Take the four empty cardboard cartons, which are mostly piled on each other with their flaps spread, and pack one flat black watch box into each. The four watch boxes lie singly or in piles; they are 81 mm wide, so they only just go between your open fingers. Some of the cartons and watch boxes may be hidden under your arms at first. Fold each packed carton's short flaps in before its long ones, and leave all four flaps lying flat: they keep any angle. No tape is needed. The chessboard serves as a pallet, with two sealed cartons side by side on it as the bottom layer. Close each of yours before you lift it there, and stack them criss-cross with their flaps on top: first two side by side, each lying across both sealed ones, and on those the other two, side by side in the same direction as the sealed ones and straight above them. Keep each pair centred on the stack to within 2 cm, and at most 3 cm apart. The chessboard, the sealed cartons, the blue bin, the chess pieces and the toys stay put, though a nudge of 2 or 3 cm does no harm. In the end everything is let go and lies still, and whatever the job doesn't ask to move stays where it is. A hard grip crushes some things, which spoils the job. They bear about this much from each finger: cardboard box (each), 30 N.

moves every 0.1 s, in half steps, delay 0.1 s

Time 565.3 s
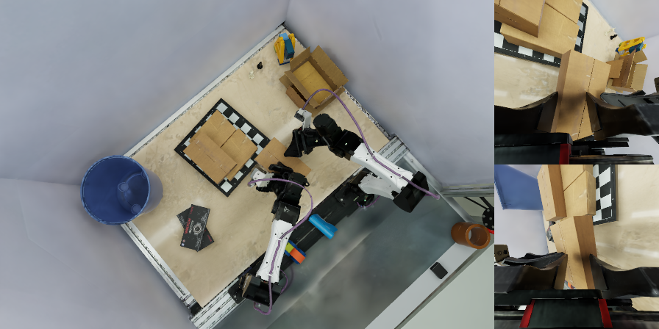C584 R533790300420560500553572545048 L521793282464567565545451575059

R375494543487472510500 L426470636522512483500
R377496539487472510500 L423476633521512485500
R376494535486472507500 L420478625518510488500
R375496532484470507500 L418480624517510490500
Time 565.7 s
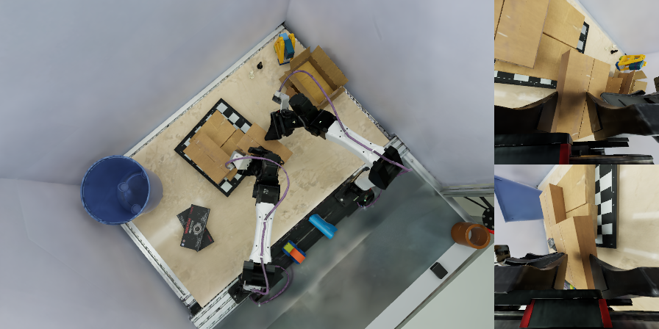C584 R515793316421561496553572545048 L504795297463568563541451577059

R376498530485472505500 L414482623514510491500
R390498516484472507500 L426482608514508491500
R405498501485474505500 L441480595514508491500
R428490480488476508500 L467472573518508492500
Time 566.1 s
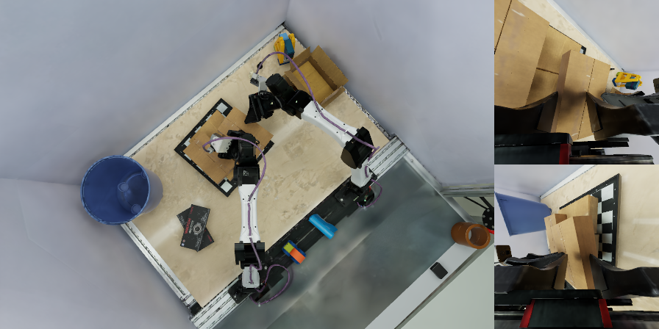C584 R496794332420560494551572547048 L486796313460568562537450578059

R442484473492478510500 L484464561522506494500
R462486455492478510500 L504464545520508493500
R472486446490478509500 L512464535518510492500
R479490440490478509500 L516466530518510492500
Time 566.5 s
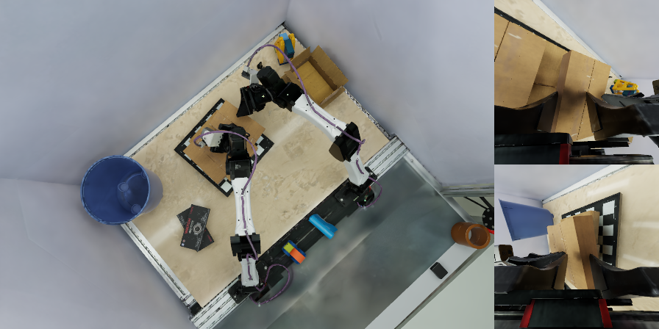C584 R490793337419559494549573548049 L479796318459566562536449578059

R480492438489478506500 L519468529518510492500
R481492439489478506500 L518468531518510492500
R481492439489478506500 L518468531518510492500
R481492441488478508500 L517468528518510492500
